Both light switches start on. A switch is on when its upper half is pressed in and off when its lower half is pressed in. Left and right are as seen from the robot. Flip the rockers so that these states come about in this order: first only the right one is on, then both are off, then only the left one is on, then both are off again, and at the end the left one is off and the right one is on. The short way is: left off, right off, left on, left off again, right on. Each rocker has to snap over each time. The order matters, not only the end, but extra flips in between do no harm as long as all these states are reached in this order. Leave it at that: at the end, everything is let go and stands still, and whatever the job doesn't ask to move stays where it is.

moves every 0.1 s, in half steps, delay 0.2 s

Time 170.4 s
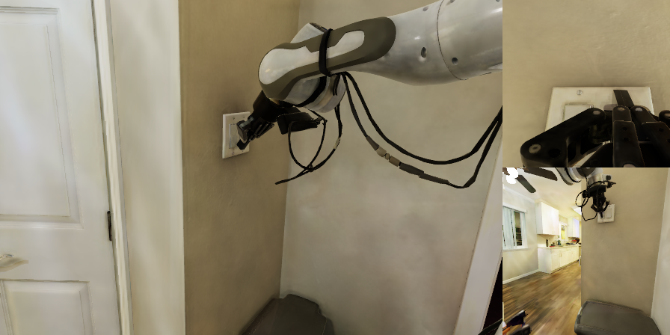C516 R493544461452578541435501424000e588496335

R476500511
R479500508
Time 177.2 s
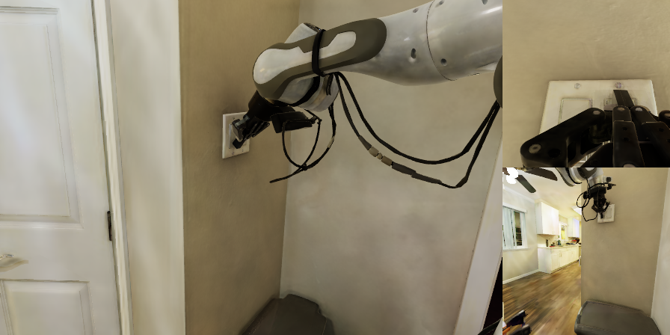C516 R493542463452577542434500425000e587496336

R560436534
R526458525495498497500
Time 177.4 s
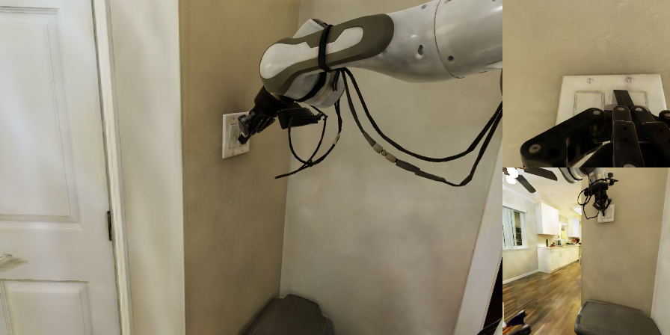C516 R499537467452576544434501425000e588496335

R499480516495498497500
R486500513493498497500
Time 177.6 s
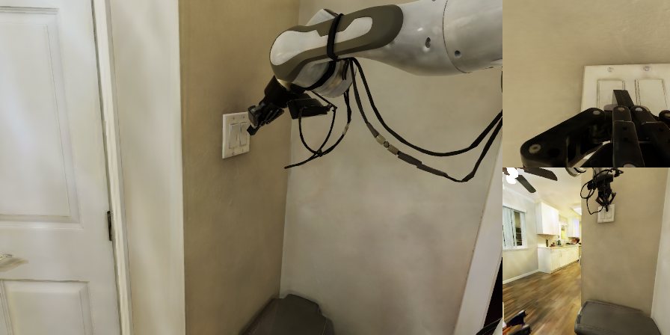C516 R501533468452576544433501425000e588496336

R484508512493498495500
R483508508493498495500
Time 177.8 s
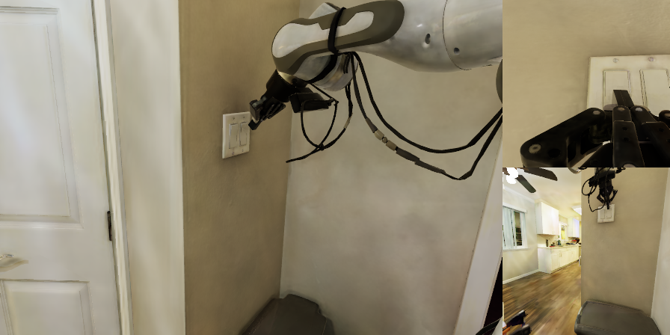C516 R500532470452576544434501425000e587497337

R483504506495498497500
R482502504
